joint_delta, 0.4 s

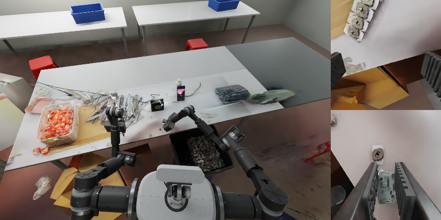R joints -26 96 36 -52 60 74 -28, 602 73 51, 14 48 -87, 96 -29 0, 16. L joints -125 -99 95 -109 7 146 -3, 485 429 86, -2 -1 -100, -1 -100 1, 80. Camera -119 50 1163, 63 2 -78, 5 -100 2

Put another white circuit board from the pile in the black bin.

R506466500458512520511494
